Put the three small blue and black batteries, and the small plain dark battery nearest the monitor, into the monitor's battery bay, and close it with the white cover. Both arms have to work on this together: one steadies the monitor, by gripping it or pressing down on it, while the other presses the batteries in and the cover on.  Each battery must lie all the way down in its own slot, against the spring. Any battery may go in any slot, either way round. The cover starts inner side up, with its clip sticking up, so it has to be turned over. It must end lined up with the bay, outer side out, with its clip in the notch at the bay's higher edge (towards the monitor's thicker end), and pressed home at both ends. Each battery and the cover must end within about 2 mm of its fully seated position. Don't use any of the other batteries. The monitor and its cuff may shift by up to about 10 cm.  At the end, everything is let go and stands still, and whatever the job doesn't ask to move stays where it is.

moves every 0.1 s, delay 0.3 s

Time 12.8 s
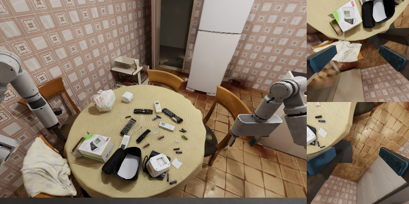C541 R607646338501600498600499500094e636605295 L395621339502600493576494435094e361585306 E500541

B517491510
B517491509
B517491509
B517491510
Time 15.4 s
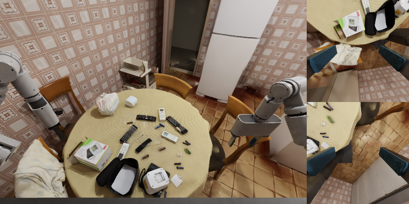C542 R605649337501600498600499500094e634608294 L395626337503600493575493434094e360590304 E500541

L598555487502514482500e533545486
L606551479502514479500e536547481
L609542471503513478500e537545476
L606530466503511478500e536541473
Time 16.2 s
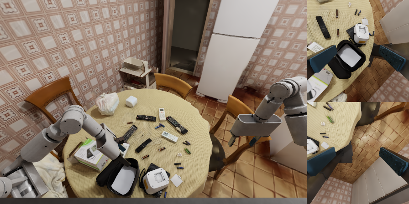C542 R605649337501600498600499500094e634608294 L470661325549587491537470412094e385621292 E500541

L513499494500501497500e506504495
L503499499
hold
hold
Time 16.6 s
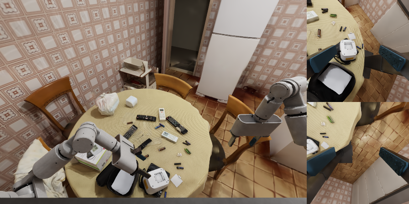C542 R605649337501600498600499500094e634608294 L491663316563577490525467409094e393629284 E500541

hold
L501503502501499499500e499503496
L505512505502497497500e499509487
L510524508504494495500e499515475
L512534510507491495500e499520464
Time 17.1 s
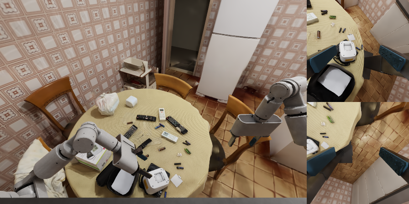C542 R605649337501600498600499500094e634608294 L492662316564576490525467409094e393630283 E500541

L510542508509491495500e499522455
L507545504511491495500e499521448
L503544498513492496500e498519444
L500541491514494498500e499514444
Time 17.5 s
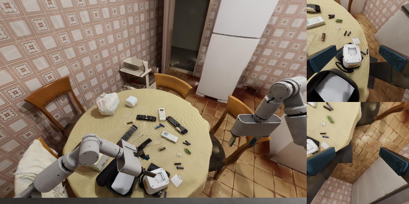C542 R605649337501600498600499500094e634608294 L497673320569572503532474409094e393636272 E500541

L499535486513496499500e500510448
L500527483511498499500e500506455
L500519483509499500500e499503466
L500510488506500500500e499501479
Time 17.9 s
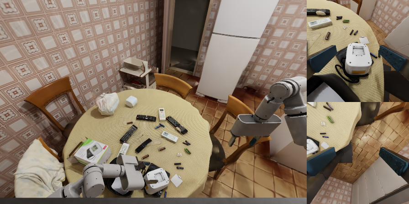C542 R605649337501600498600499500094e634608294 L498690319572565524540490409094e393643251 E500541

L500504495e500500492
hold
hold
hold
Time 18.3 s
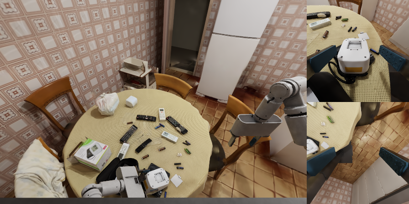C542 R605649337501600498600499500094e634608294 L498697313572562532541500409094e392644238 E500541

hold
R495503501500498501500e498500501
R483512504499492502500e493502502
R466524507498483504500e485504504
R451536508497476505500e478506506
R439546506497472506500e473507506
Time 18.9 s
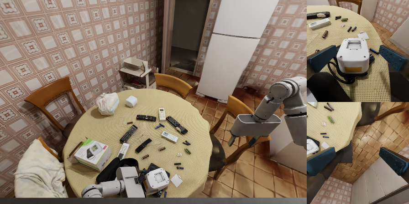C542 R604650337500600498600500503094e633608294 L498697313572562532540500409094e392644238 E500541

R432553502498468506500e470507506
R430558497499465505500e467506506
R434561492501463504500e466504506
R441561490502463503500e467503505
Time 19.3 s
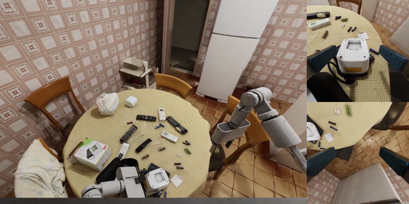C542 R582668340494600492592508539094e624611296 L498697313572562532540500409094e392644238 E500541

R450558489504465501500e467501505
R460552492506467499500e469500504
R471544495506470498500e472499504
R480535499506475498500e477498503
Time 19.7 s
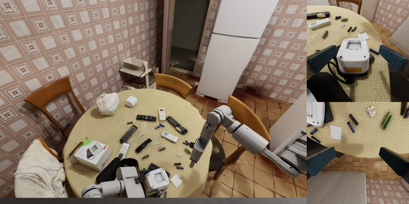C542 R555694336494599491557511582094e610613298 L498697313572562532540500409094e392644238 E500541

R487525501505482499500e484498502
R493514501503489499500e490498501
R497505501501496499500e495499501
hold
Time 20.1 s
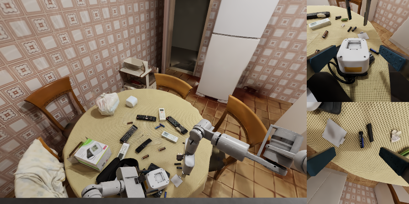C542 R544711334498600498520502598094e600613299 L498697313572562532540500409094e392644238 E500541

hold
hold
hold
R499501501500499500484
